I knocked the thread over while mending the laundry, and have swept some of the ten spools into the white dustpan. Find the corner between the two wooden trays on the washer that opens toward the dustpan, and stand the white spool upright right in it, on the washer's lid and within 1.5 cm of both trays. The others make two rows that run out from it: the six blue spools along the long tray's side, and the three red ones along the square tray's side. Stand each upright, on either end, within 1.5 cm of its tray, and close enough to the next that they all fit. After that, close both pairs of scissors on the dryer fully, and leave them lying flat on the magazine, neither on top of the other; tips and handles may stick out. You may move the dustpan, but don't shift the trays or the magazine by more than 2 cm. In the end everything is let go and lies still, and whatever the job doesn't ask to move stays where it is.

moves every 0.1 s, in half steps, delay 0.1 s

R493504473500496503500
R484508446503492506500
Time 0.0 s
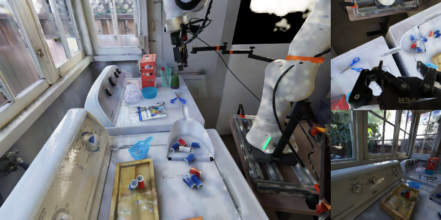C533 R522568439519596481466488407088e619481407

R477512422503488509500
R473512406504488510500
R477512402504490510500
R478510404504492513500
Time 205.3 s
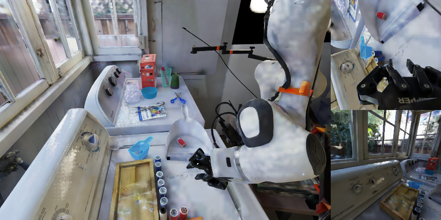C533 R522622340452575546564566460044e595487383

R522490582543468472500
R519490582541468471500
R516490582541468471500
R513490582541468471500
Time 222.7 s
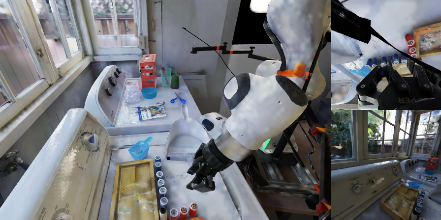C533 R516611325459591510486504401050e605483390

R478452589497488483533
R475454589499488484525
R475456586499488484516
R475458586500488483507
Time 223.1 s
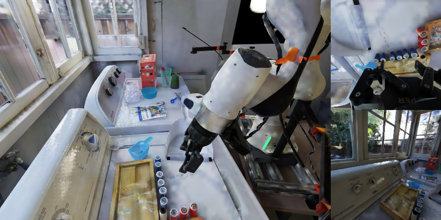C533 R511604337467594507490504401085e611482395

R478460586502488482500
R478458586502488482500
R477458582500488480500
R474458579500488480500
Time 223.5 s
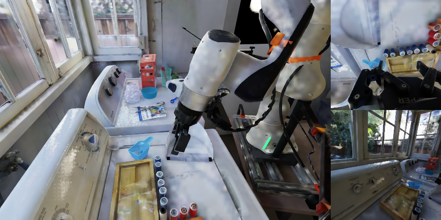C533 R505599350474596505495504400088e613481398

R472458578499488482500
R471458576497488480500
R471458576497488480500
R470458575496488479500
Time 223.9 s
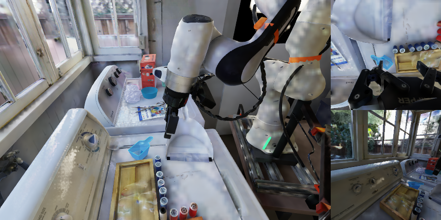C533 R500593362482598504499504400088e613481400

R468462570496488479500
R477474548497490483500
R478480541496492484500
R480486534496492484500
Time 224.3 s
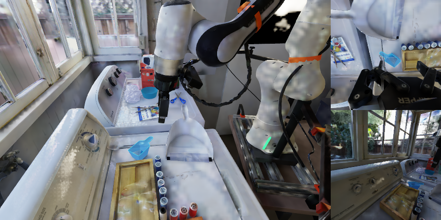C533 R495587373488599503502504400088e611481402

R481486532496492484500
R483486528496492487500
R484488524496492487500
R489490520494492489500
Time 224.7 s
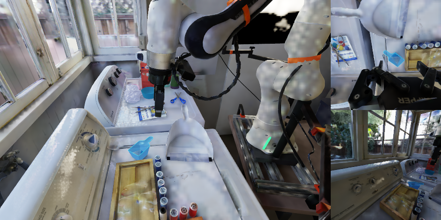C533 R492585378493600503505503400088e608482402

R490490515494494489500
R493490513494494489500
R493490513496494490500
R494492511494494491500
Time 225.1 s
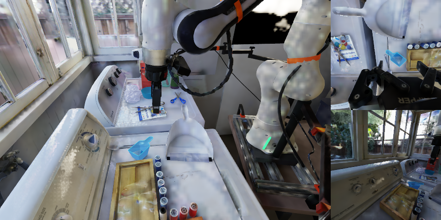C533 R490584381496600503506503400088e606482402

R494492511494494491500
R497494508494494491500
R500496503496494493500
R501498499494496494500
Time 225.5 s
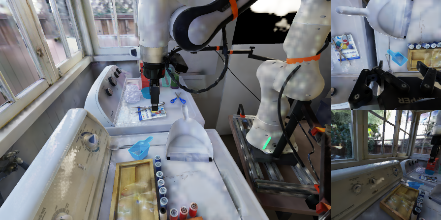C533 R489583383498600503507503400088e605482402

R501500496494496494500
R503500497494496494500
R503498497494496494500
R501498499496496496500
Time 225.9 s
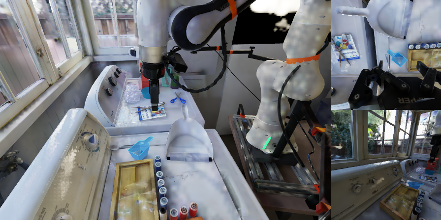C533 R489583383499600502508502400088e604483401

hold
hold
R501500496
hold
